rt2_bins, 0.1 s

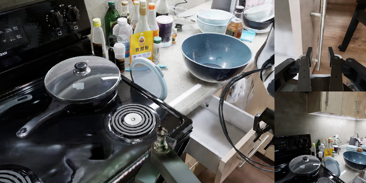R 275 -124 -29, 18 11 -98, -97 -16 -20, 35. Camera 82 571 667, 61 -48 -63, -62 -79 0

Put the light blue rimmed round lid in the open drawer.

0 137 132 140 126 125 142 137
